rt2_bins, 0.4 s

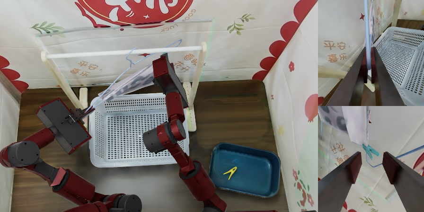R 600 -50 310, 92 1 -39, 35 39 85, 38. L 473 211 256, 60 -60 -53, -78 -58 -23, 4. Camera 84 17 1251, 36 -3 -93, -8 -100 0

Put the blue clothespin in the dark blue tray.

0 134 128 127 130 130 128 151 128 128 128 128 128 128 255
